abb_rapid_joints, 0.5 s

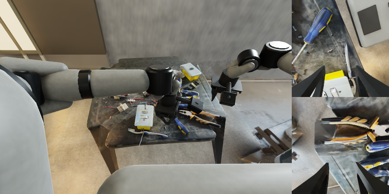R joints -35 62 -32 -106 -27 -47 -85, 466 -239 124, -1 0 -100, 34 94 0, 37. L joints -56 33 -74 -124 -14 57 -70, 382 -26 116, -6 -13 -99, -93 36 1, 44. Torso joints 516. Base. Camera 63 61 563, 69 0 -72, -1 -100 -1
T_ROB_R: MoveAbsJ [-34.5,62.0,-31.6,-106.1,-27.5,-46.9,-84.6], vmax, fine, tool0;
T_ROB_R: g_MoveTo 37.4;
T_ROB_L: MoveAbsJ [-56.0,33.0,-74.0,-123.8,-13.7,57.5,-70.3], vmax, fine, tool0;
T_ROB_L: g_MoveTo 43.8;
Set_torso [515.8];
Set_base [0.0,0.0,0.0];

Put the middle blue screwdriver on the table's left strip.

T_ROB_R: g_MoveTo 37.1;
T_ROB_L: g_MoveTo 43.7;
Set_base [23.5,-4.9,0.0];
